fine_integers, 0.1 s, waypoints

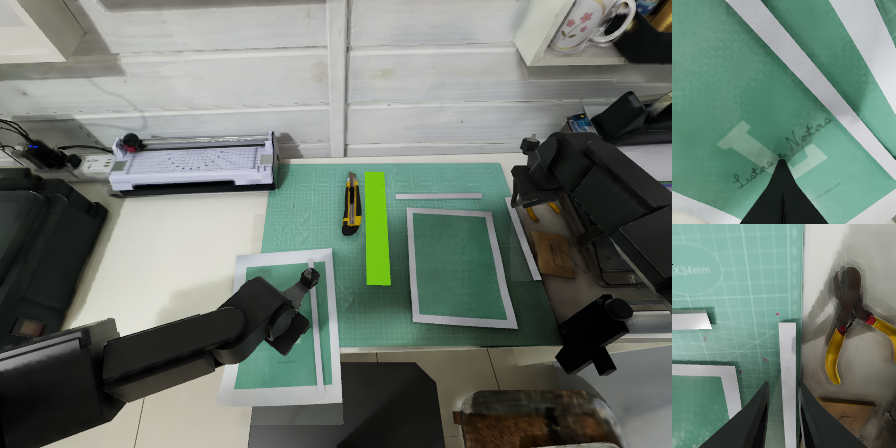R 586 -386 46, -2 -1 -100, -3 -100 1, 23. L 317 129 17, -4 -1 -100, -61 -79 4, 0. Base. Camera 217 26 612, 49 0 -87, 0 -100 -1
58636,-38596,4550,31315,-409,-246,2274,31653,12903,1669,29457,-10073,-584,0,0,0,0

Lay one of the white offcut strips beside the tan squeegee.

57534,-37172,5246,31409,128,72,2127,32939,13121,1592,29736,-10116,-297,0,0,0,10
